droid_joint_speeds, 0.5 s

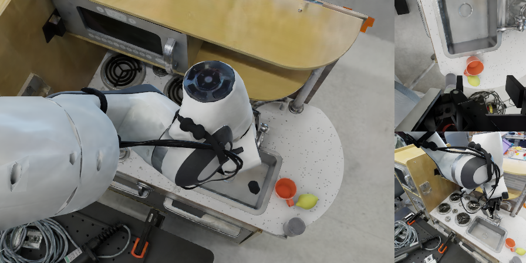R joints 2 22 -24 -126 -5 156 81, 547 -247 268, 9 -20 -98, 99 -10 11, 57. Camera 286 -261 1081, 31 14 -94, 42 -91 0

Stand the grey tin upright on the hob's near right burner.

[-0.03, 0.29, -0.10, 0.19, 0.02, -0.06, 0.18, 0.29]
